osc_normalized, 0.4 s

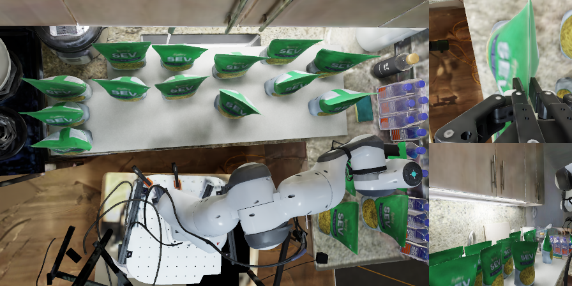R 155 -627 266, -3 -11 -99, -6 -99 11, 13. Camera 225 128 1520, 3 -17 -99, 0 -99 17

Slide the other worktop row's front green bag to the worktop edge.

[-0.003, 0.047, -0.046, 0.006, 0.007, 0.006, 1.00]
